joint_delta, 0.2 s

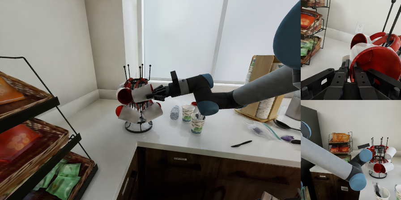R joints -220 -70 107 -166 -22 -63, 688 -108 267, 78 55 -30, 62 -75 23, 6. Camera 277 341 475, 62 -70 -36, -74 -67 1

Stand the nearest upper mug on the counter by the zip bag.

R513456492544482653494
